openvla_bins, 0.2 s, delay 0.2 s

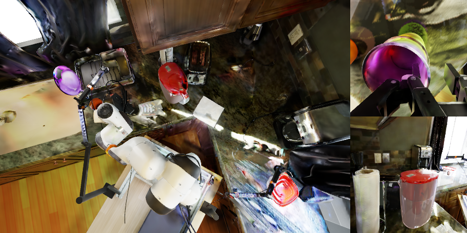R -338 20 1245, -11 12 99, 75 67 0, 36. Camera 1354, 1 -20 -98

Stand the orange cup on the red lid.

128 128 128 128 128 128 105
